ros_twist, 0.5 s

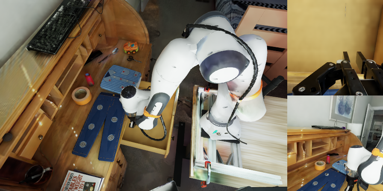R 447 73 162, -4 -2 -100, 1 100 -2, 20. Camera 315 458 1109, 11 -52 -85, -98 -20 0

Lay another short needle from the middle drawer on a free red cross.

twist: {linear: {x: -0.088, y: -0.001, z: -0.114}, angular: {x: 0.01, y: 0.00, z: 0.00}}
gripper: {position: 0.023}
